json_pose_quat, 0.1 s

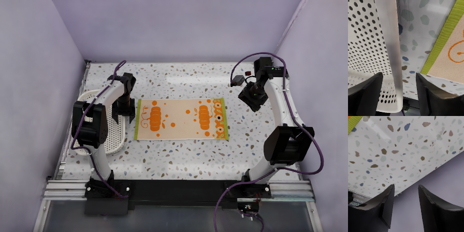R 329 -347 190, 19 -3 -98, 76 -63 16, 39. L 316 265 72, -4 21 -98, 13 -97 -21, 54. Camera -138 9 980, 47 1 -88, 0 -100 -1
{"right": {"position": [0.329, -0.347, 0.190], "rotation": [0.053, 0.900, 0.425, 0.080], "gripper": 0.039}, "left": {"position": [0.316, 0.265, 0.072], "rotation": [0.105, -0.992, -0.068, 0.015], "gripper": 0.054}}

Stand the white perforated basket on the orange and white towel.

{"right": {"position": [0.330, -0.347, 0.190], "rotation": [0.054, 0.900, 0.425, 0.080], "gripper": 0.040}, "left": {"position": [0.320, 0.265, 0.067], "rotation": [0.104, -0.993, -0.055, 0.014], "gripper": 0.012}}
